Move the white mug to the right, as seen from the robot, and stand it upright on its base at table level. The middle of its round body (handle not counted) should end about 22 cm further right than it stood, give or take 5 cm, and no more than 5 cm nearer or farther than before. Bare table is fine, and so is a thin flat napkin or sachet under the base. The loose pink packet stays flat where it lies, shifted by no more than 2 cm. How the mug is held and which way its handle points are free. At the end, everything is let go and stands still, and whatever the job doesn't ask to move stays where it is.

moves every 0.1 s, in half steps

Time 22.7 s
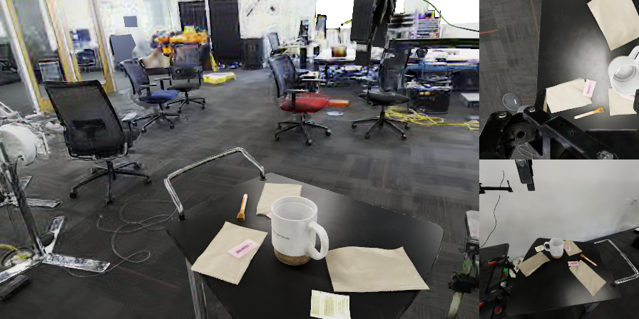C525 R553525396507598519444520420087e654444327

R481518491496500502494
R465536481493500502494
R445556471492500503489
R431570465490500505494
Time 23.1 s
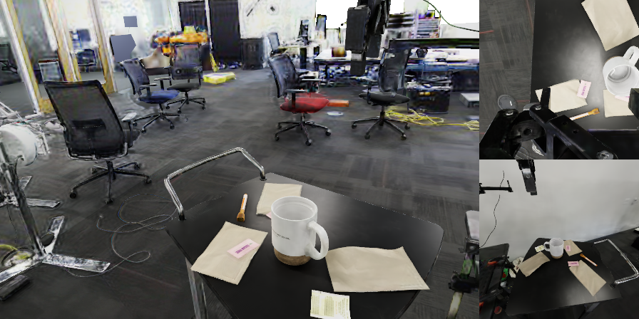C525 R550529394506598517444517419077e651443328

R430574464490502505495
R430576464490504505494
R431574465492504506494
R431570465492504506500
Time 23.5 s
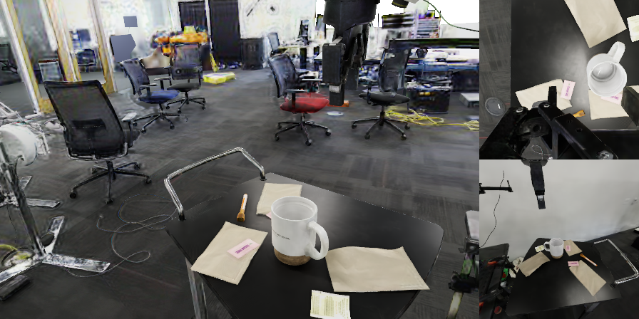C525 R540540390505599513444513418068e643442333

R431570465492504506494
R431572465490504505494
R432570467490504505500
R433574470490504505494
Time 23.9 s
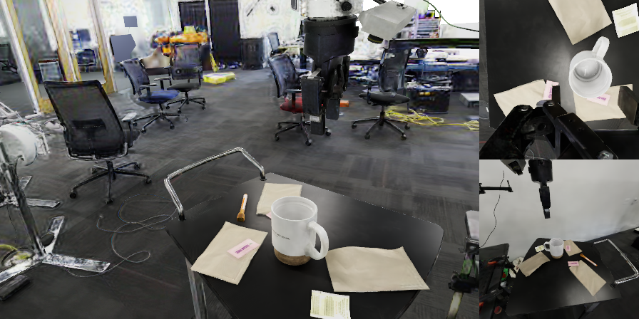C525 R532551385503600509444509418062e634443337

R433576470490504505494
R434576471490504505500
R437578471490504505494
R438580472492504506494
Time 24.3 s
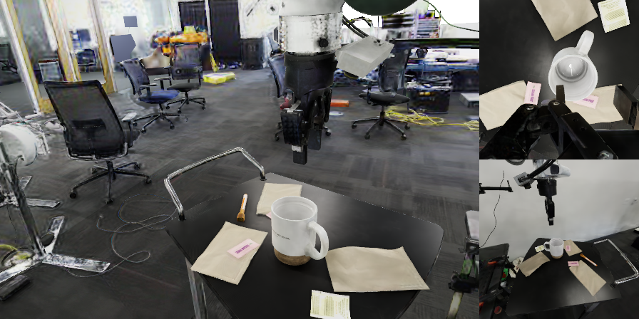C525 R524562381502600504444505417052e624444341

R443578473493504504500
R456556480494504503500
R464550483494504503500
R468544487494504503500
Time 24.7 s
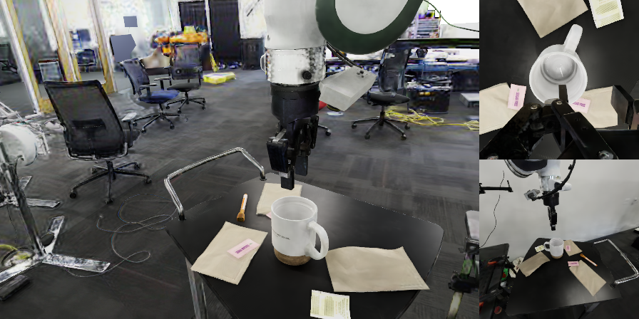C525 R519572378501600502444502417050e616447344

R473542488496504504500
R476538488497504503500
R480532489
R483526489
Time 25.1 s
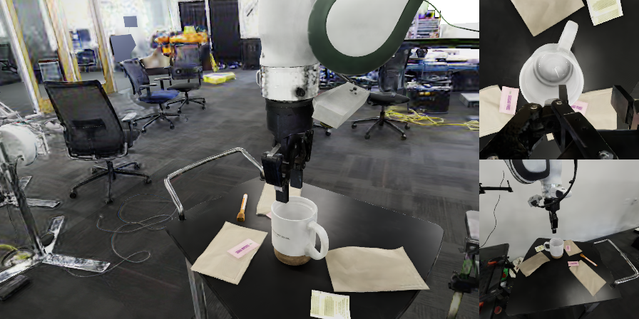C525 R517578377501600501444501417050e612449346

R486522492
R487520493
R489520495
R489520495
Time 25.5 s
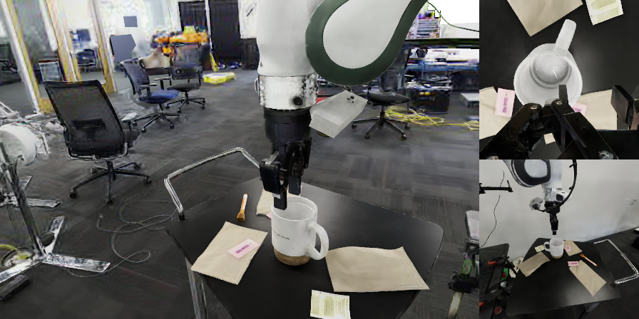C525 R516581377501600500444501417050e610449347

R490518496
R491512495
R493506496
R493502496
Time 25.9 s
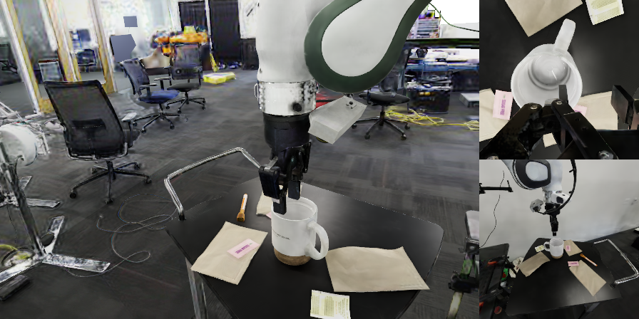C525 R516582377501600500443500418050e609450347

R493500496
R493500496
R494500497
R496500499
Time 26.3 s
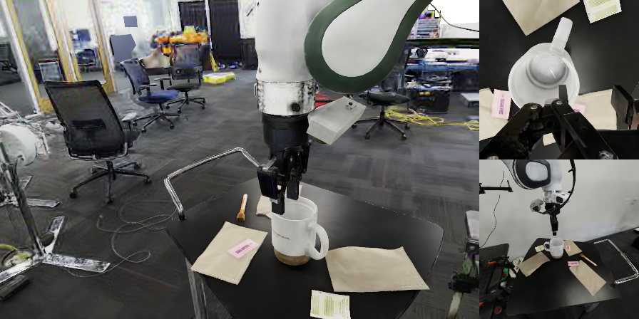C525 R515582376500600500443500418050e609450347

hold
hold
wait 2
R503530508
R506560514
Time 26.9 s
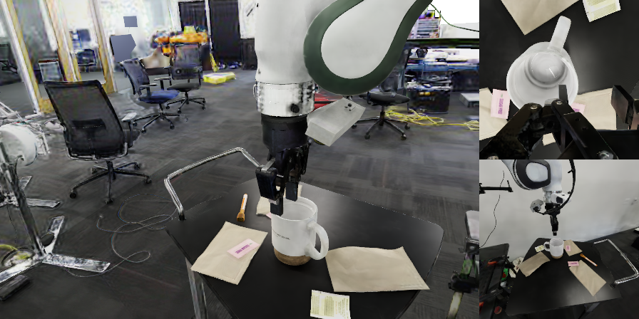C525 R514583376499600500442500418050e608451348

R510574518
R512584517
R512582514
R509562508
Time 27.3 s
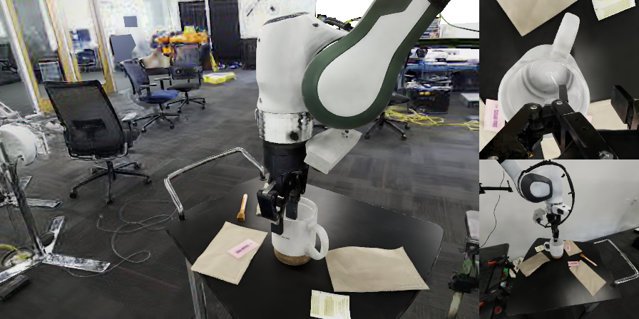C525 R515595377500600500442500419050e602454351

R507544507
R507522507501498499460
R506506508503500500460
R506498508503500500460
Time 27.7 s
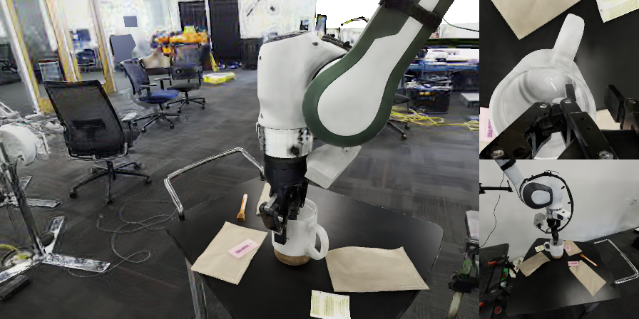C525 R515600377500600499442499419032e599456352

R504496507501500501463
R506496508503500500472
R506496505501498499482
R507498504501498499490
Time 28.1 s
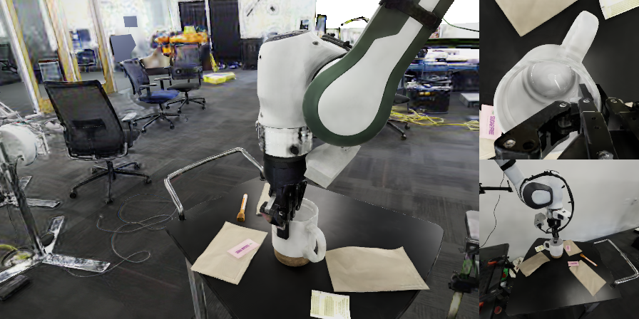C525 R515600378499600500442500419009e599456352

R507498501500500500491
R507498501500500500491
R507498501
R507498501
R507498501
R507498501
R507494501
R506490500
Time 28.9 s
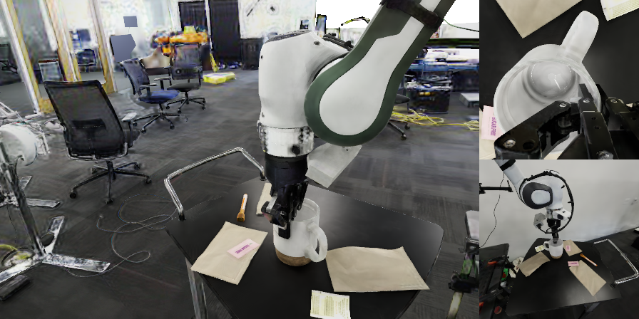C525 R516600378500600500442500419009e599456352

R503476500
R499462499
R500442506
R502424513
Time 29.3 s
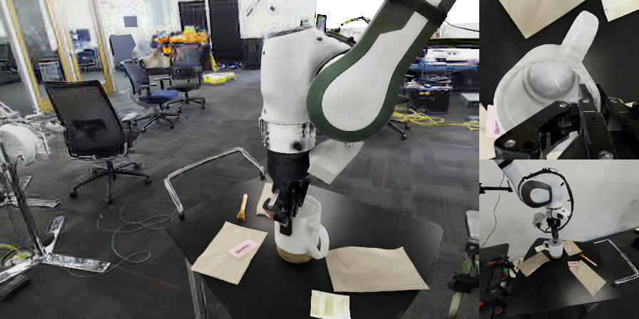C525 R516597379499600501441500419009e601455352

R503432508
R503448503
R501466496
R500478492
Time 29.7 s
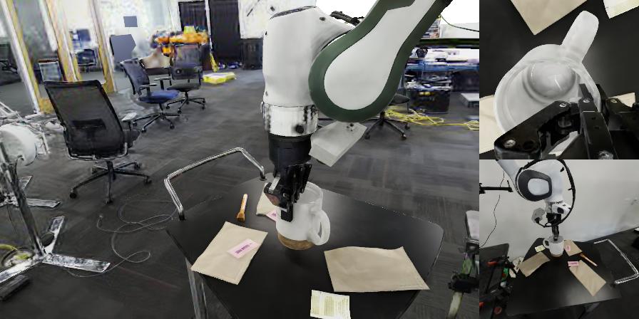C525 R517592381499600501440501420009e605453350

R497484492
R496484493
R493482493
R491484495
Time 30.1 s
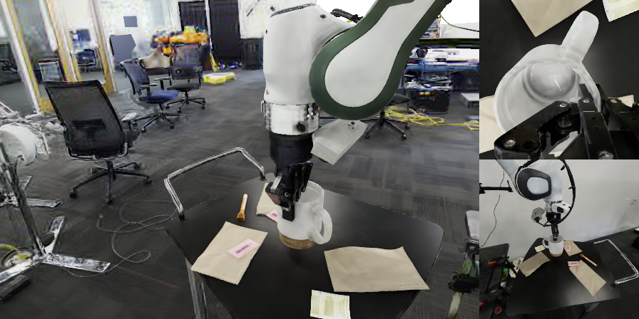C525 R518591380500600501442501419009e605452350

R491488495
R493496499
R496502502
R497504503
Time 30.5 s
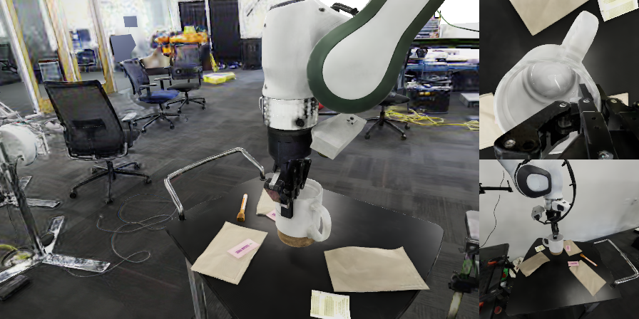C525 R517589380499600500442500418009e606452350

R499506501
R499506501
R509502525
R520498549
R532496574
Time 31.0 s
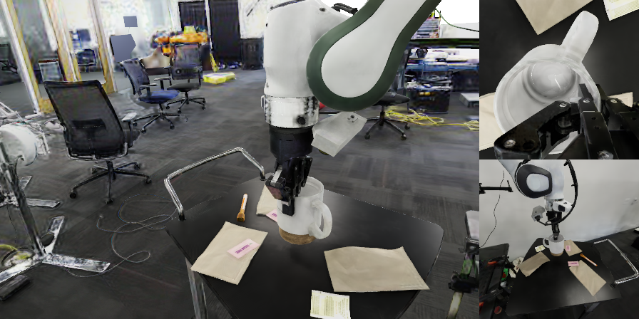C525 R518589383499600500442500418009e607452351

R541492588
R542492589
R542492586
R542490584
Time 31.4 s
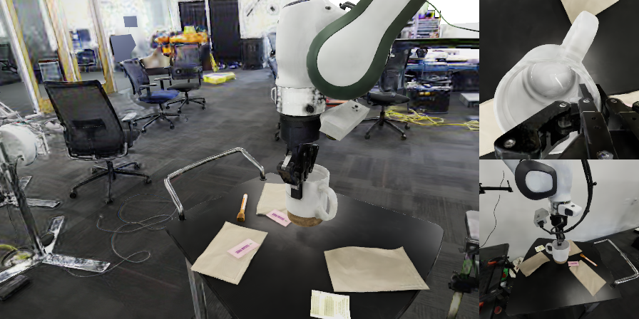C525 R524589397500600500442499419009e608452354

R541492579
R541494582
R541496585
R539498584
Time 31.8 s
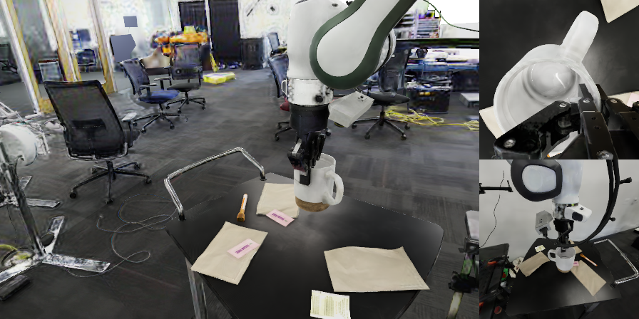C525 R531588409499600500442499419009e610452357

R541506585
R538514585
R534522581
R523522560
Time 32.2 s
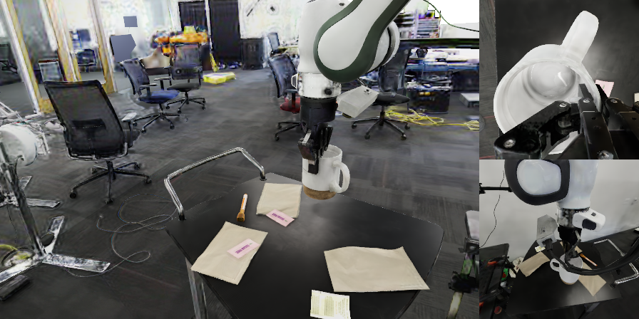C525 R537588421499600500442499419009e611453360

R514532546
R507538534
R502540527
R501540528
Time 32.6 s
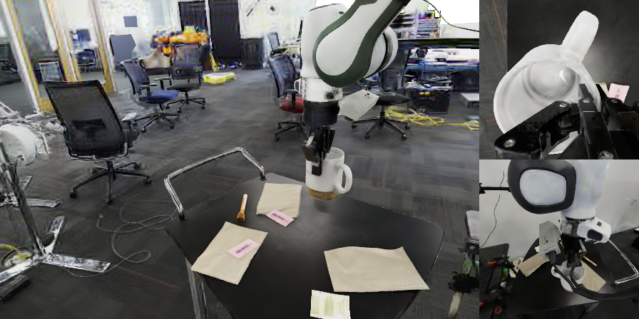C525 R540592425500600498442499418009e609455363

R498534528
R498532526
R496530521
R495528517
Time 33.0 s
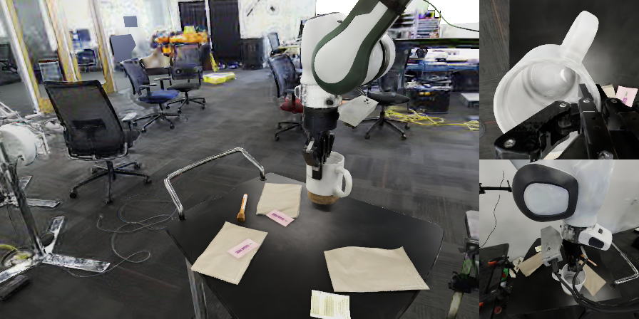C525 R540596426501600498442499418009e608457366

R493528516
R495528514
R495522514
R495516514
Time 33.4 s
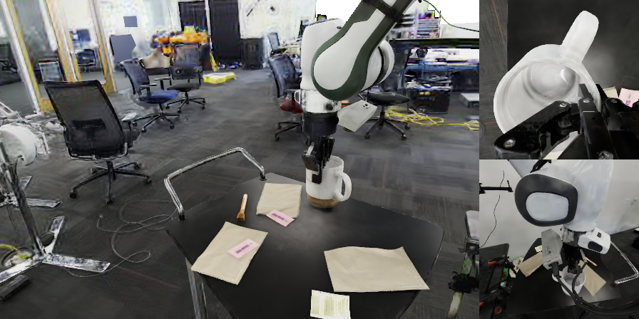C525 R540599427501600498442499418009e607458367

R495512514
R495508514
R496508510
R497506506
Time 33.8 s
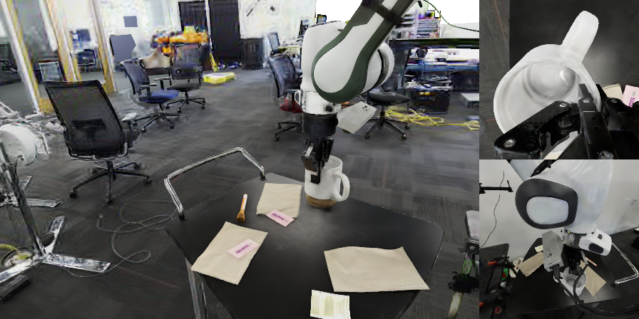C525 R540599428499600500442499419009e606458367

R499504501
hold
hold
hold
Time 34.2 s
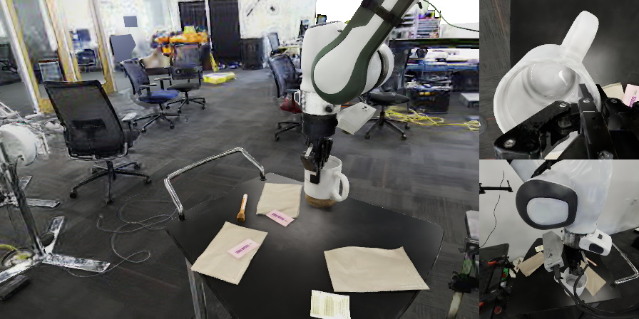C525 R540600429499600500442500418009e606458367

R500502497500500500530
R500502497500500500530
R500502497500500500530
R503502497499500499520
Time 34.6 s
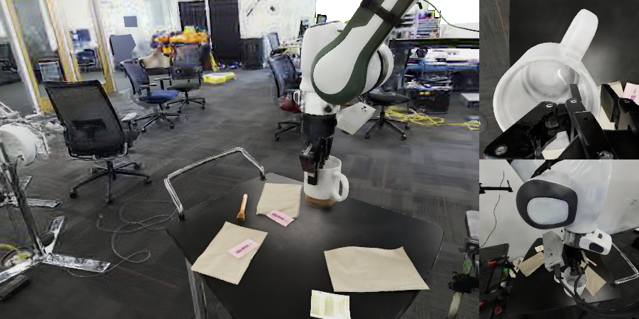C525 R539599429499600501442500418033e606458367

R504502498499500499511
R504502498
R504502498
R504502498
R504502498
R504502498
R503502497
hold
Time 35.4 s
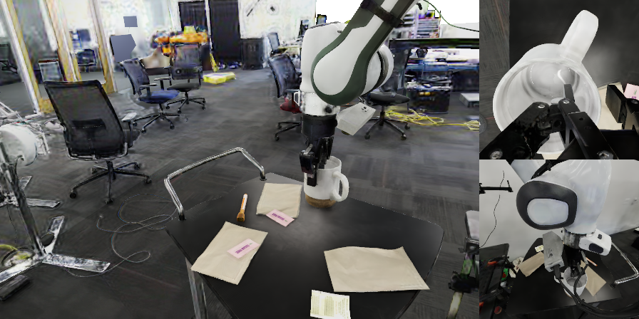C525 R539600429499600500442500418040e605458367

hold
R501480499499500499513
R501458499500500500513
R500418500500500500528
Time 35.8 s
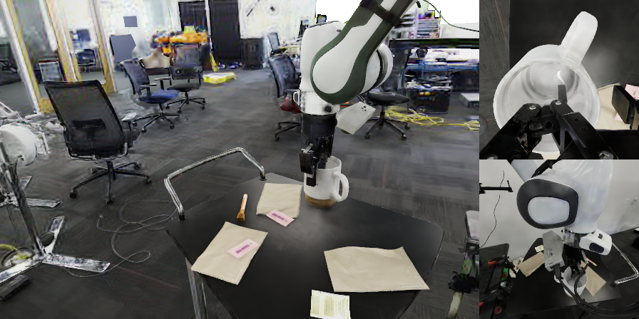C525 R539599428500600500442500418052e606458366

R501382499500500500518
R503358497500500500535
R506346497501500501526
R507386496501500501517
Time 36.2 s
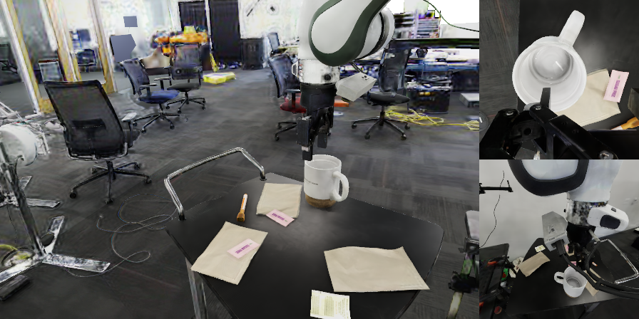C525 R539581429500600499442499418084e612453361

R508432494503500500508
R508472494
R508496494
R507502496
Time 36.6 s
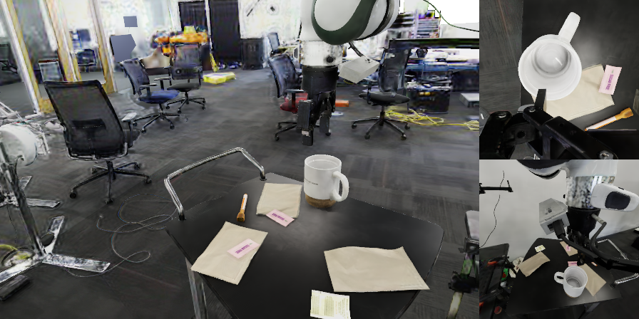C525 R539575429499600500442499418087e616450358

R506502497
R504500498
R503498500
R503496500
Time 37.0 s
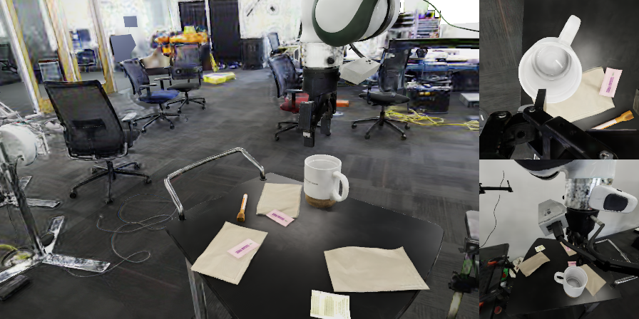C525 R540575428500600500443500418087e616450358

R500496500
R500496500
R500496500
hold
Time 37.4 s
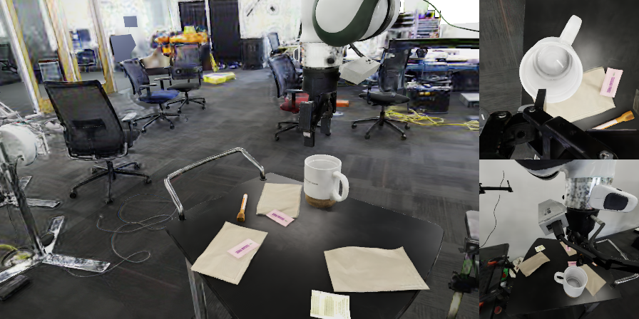C525 R540575429500600500443500418087e616450358

hold
hold
hold
hold
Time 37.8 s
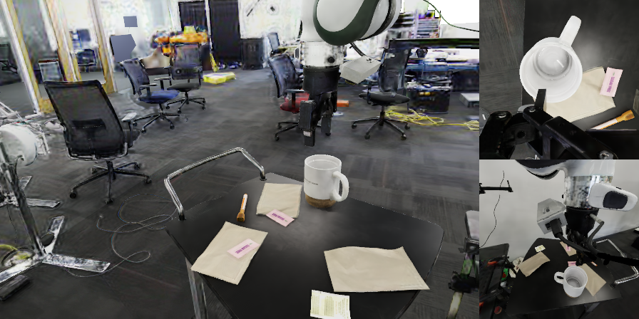C525 R540575428500600500442500418087e616450358

hold
hold
hold
hold
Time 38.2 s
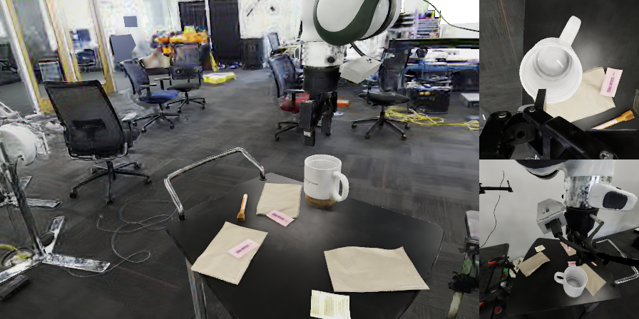C525 R540575428500600500442500418087e616450358

hold
hold
hold
hold
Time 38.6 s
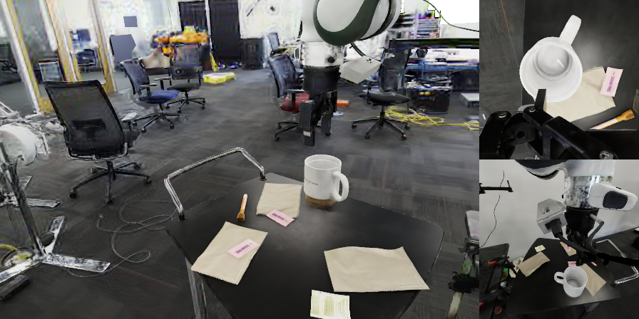C525 R540575428500600500442500418087e616450358

hold
hold
hold
hold
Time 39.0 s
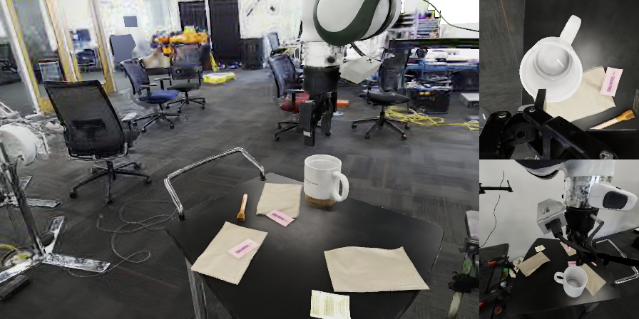C525 R540575428500600500442500418087e616450358

done
